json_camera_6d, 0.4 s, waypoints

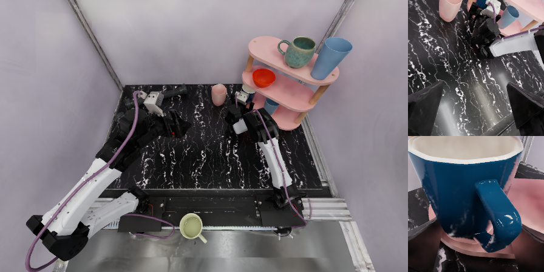R 253 -208 1044, 60 -73 32, 79 50 -35, 87. L -93 -52 662, 56 -52 64, 80 16 -58, 87. Camera 855, -2 -51 -86
{"right": {"position": [0.253, -0.208, 1.044], "rotation": [-0.097, -0.463, -0.881, 0.794, 0.498, -0.349], "gripper": 0.087}, "left": {"position": [-0.093, -0.052, 0.662], "rotation": [-0.203, -0.837, -0.508, 0.801, 0.156, -0.578], "gripper": 0.087}}

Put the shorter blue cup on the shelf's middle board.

{"right": {"position": [0.226, -0.189, 0.997], "rotation": [-0.077, -0.462, -0.884, 0.801, 0.499, -0.330], "gripper": 0.087}, "left": {"position": [-0.093, -0.052, 0.662], "rotation": [-0.203, -0.837, -0.508, 0.801, 0.156, -0.578], "gripper": 0.087}}
